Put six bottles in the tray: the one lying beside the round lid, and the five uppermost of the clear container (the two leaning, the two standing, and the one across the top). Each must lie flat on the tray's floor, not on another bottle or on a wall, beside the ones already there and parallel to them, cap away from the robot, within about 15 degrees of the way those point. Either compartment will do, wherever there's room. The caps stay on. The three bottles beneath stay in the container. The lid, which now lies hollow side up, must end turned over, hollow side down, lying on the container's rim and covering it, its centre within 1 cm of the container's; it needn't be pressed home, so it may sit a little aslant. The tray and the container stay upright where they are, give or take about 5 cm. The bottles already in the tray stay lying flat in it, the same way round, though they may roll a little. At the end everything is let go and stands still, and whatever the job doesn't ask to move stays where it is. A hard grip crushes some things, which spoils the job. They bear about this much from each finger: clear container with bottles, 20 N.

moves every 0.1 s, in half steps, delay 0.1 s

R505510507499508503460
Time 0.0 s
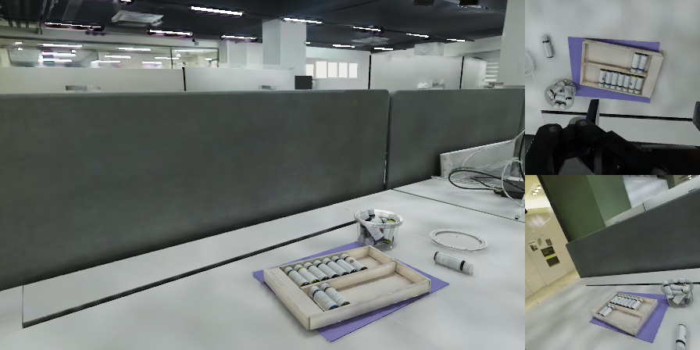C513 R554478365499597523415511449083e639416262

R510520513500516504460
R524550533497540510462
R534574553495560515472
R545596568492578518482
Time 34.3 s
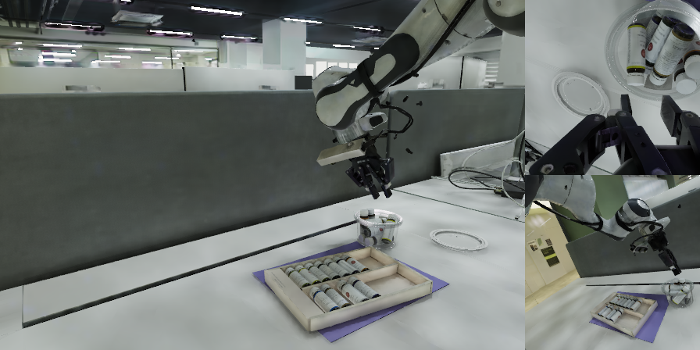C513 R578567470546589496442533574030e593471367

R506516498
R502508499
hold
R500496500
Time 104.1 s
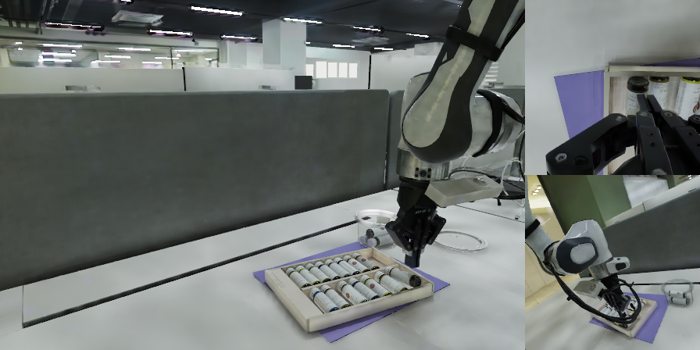C513 R570582406500600500408500462000e602427342

R501538502
R498536505
R495532509
R494530513
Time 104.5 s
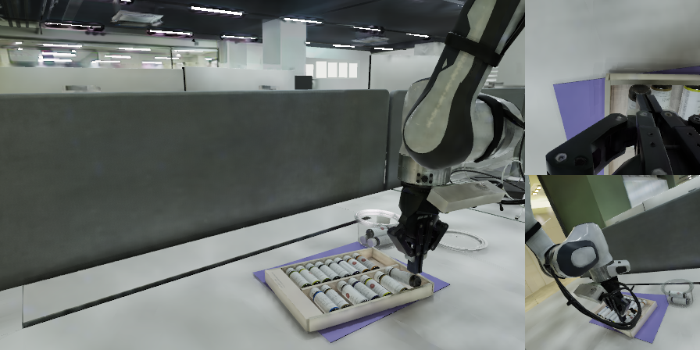C513 R571584404501600499407500462000e601428343

R493528514
R493526516
R493526516
R493528516
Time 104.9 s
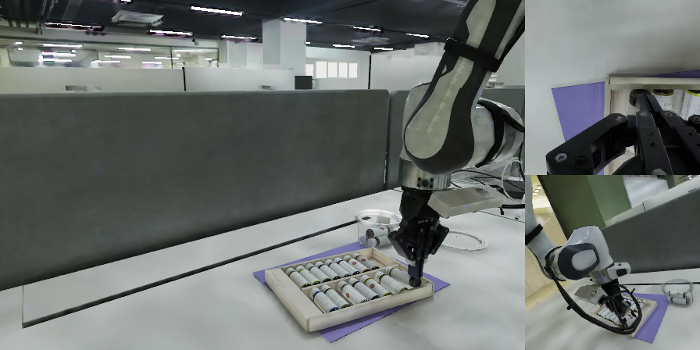C513 R572586404500600499407500462000e601429344

R492528516
R492532516
R492534516
R492532516
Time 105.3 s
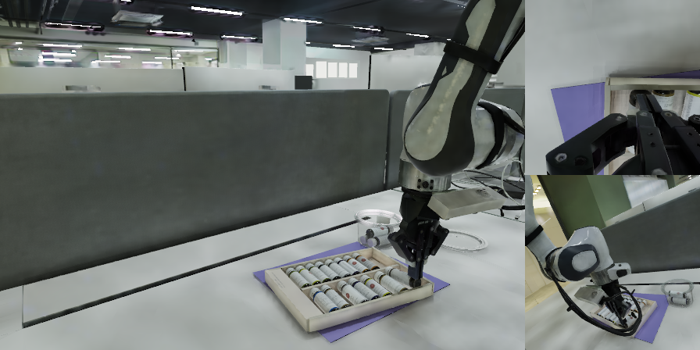C513 R571587404500600499407500462000e601429344

R493530516
R493528516
R493526516
R493524516
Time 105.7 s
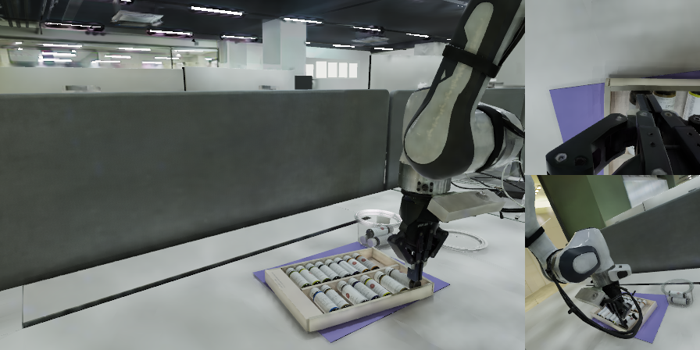C513 R571588404500600499407500462000e600430345

R494516513
R497506508
R498498505
R500498504
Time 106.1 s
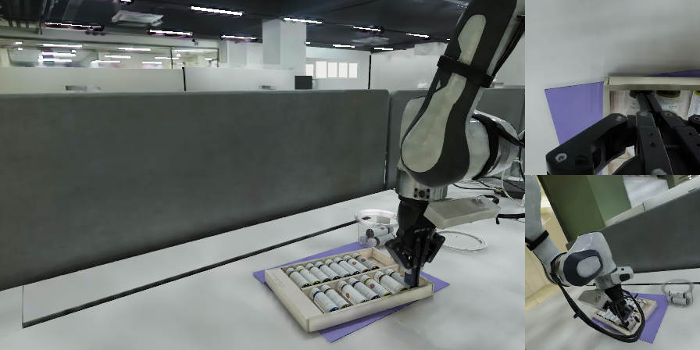C513 R571591405500600499407500462000e599433347

R500498504
hold
hold
hold
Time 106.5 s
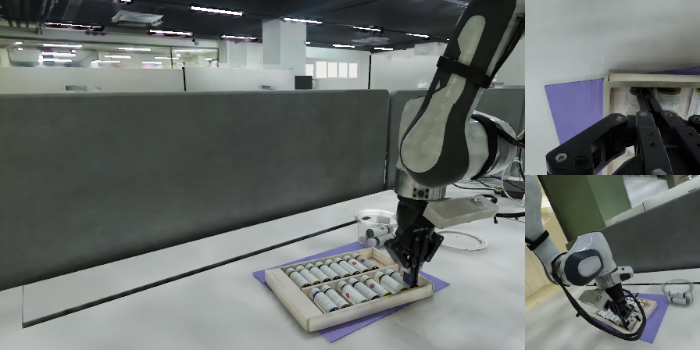C513 R570591406500600500408500461000e599433347

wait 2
R502484499
R503468501
R528458526500496500530
R552450548499490498530
R589456581497480499528
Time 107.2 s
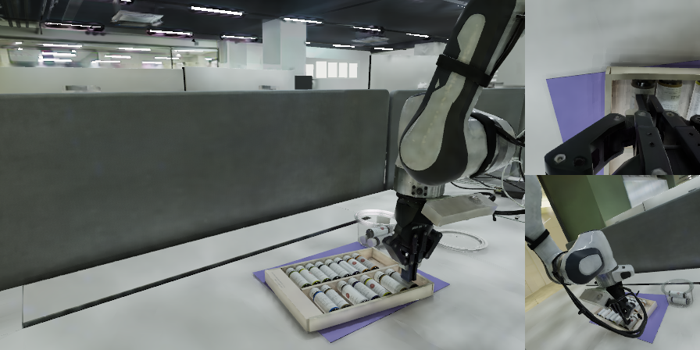C513 R571589408500600501408500461007e601433348

R617464604497470499518
R630476618496466500509
R629488622494464500500
R619498624494462500500
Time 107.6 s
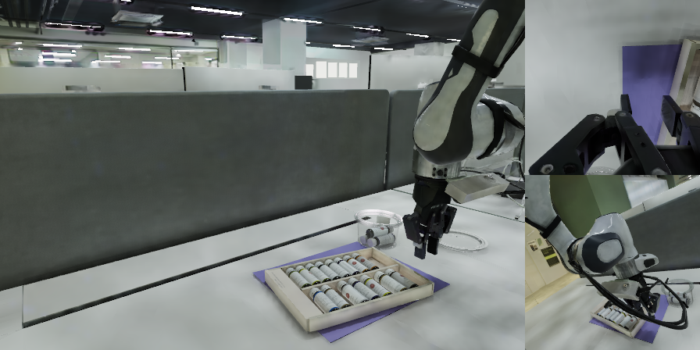C513 R588584424501600502412502452030e609433351

R610504628494462502500
R600506624494462502500
R594506620493464505500
R568506593493470505500
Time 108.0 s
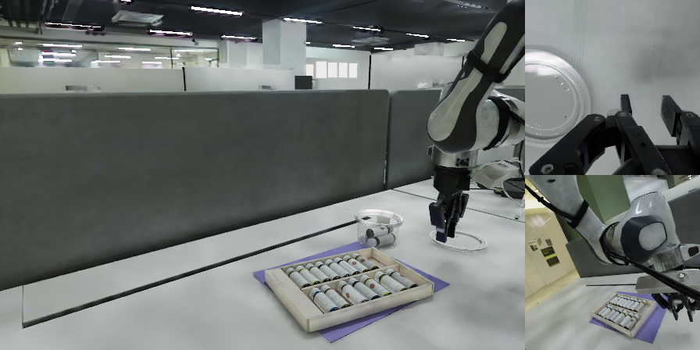C513 R607584443503600502421503439030e619439358

R546504572493476505500
R518502540495484504500
R499498520495488504500
R489494505495490504500
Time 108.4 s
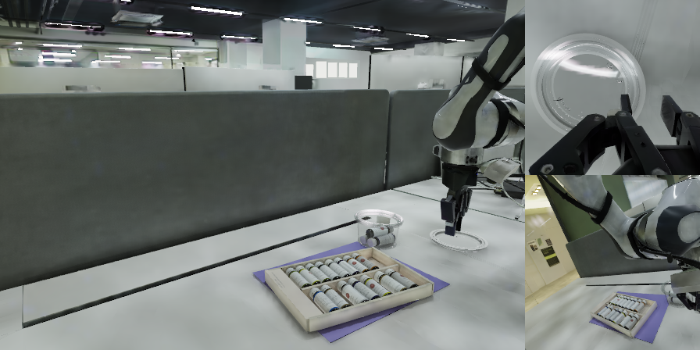C513 R616586454502600502426503432030e625445363

R488490498495492504500
R492490497495492504500
R496488495495494504500
R497490497497494503500
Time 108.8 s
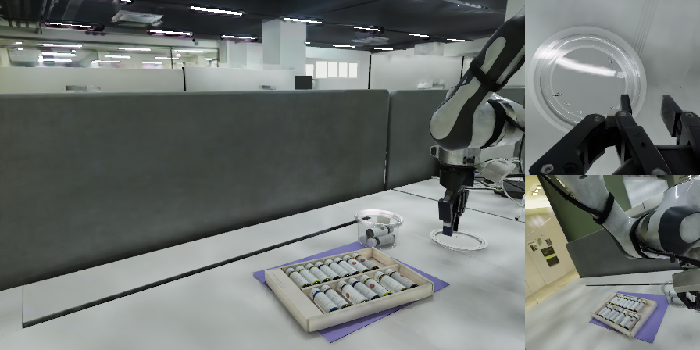C513 R615586454502600501428502431030e625446363

R498492496
R498494496
R498496496
R498496496
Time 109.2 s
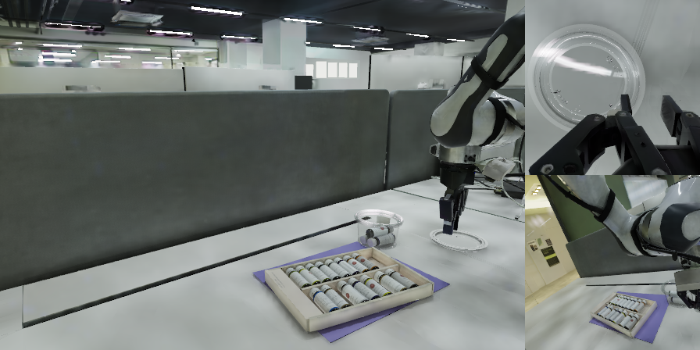C513 R615585455501600500429501429030e626446363

R498496496
R498496496
R498496496
R498496496
R498496496
R498498496
R500498496
R500500496
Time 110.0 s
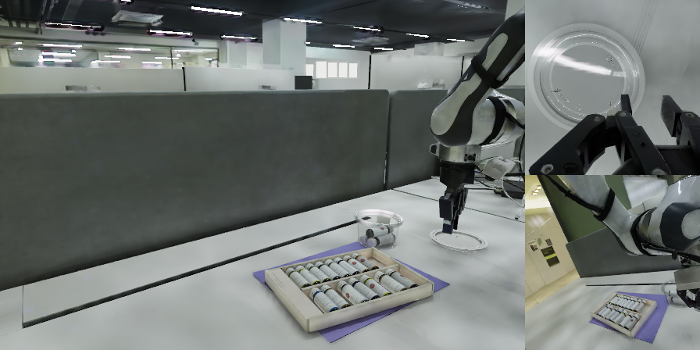C513 R615585455501600500429500429030e626446363

R500500496
R500500496
hold
hold
hold
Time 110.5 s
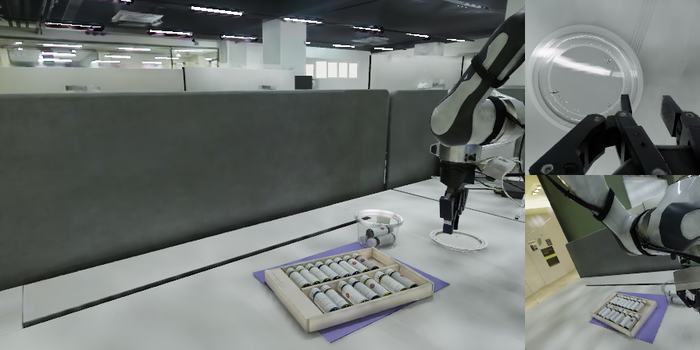C513 R615585454500600500429500429030e626446363

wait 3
R502516499
R504530498
R504544498
R504556505
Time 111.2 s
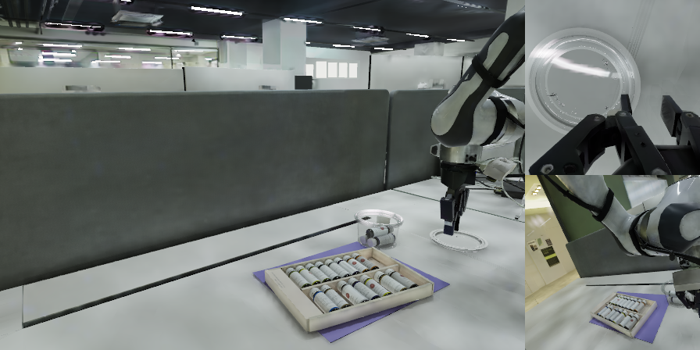C513 R615585453500600499429500429030e626446363

R504558509
R502558514
R500548517
R502540521
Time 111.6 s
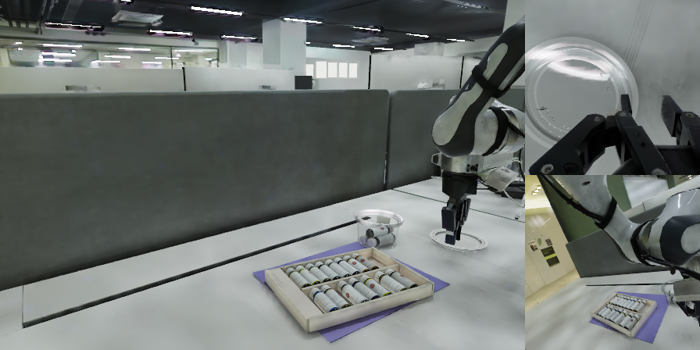C513 R615591451500600498429499430030e626448364

R501530523
R502526525
R502522527
R502520527
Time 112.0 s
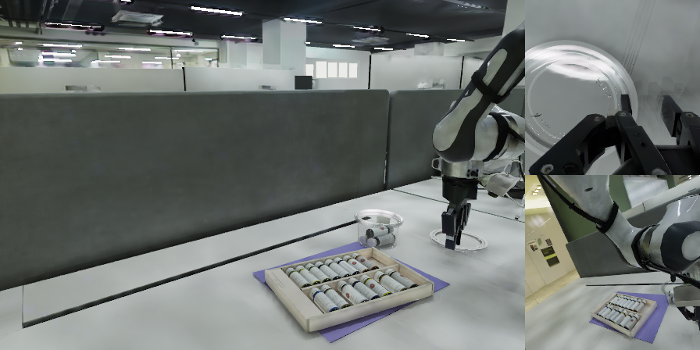C513 R615593450500600498429498430030e626450365

R502520527
R502520525
R501520523
R500516517
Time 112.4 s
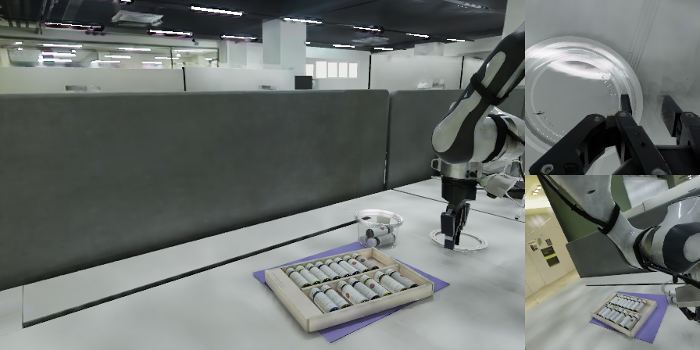C513 R616594452500600499429499430030e626451366

R502508510
R502502506
R503496501
R501494497
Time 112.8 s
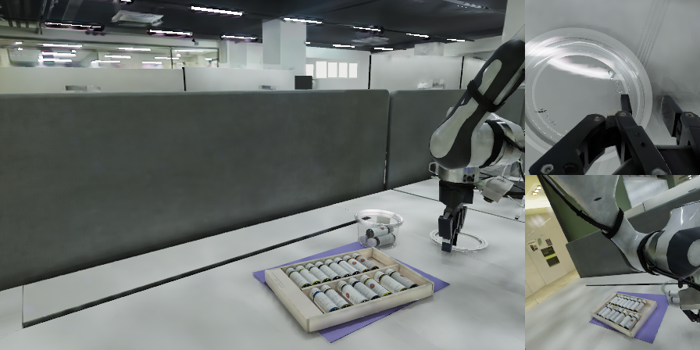C513 R616597454500600500430500429030e626453367

R500494496
R500496494
R500496494
R500496494
R500496494
R500496494
R500496494
R500496494498502501470
R500496494498502501470
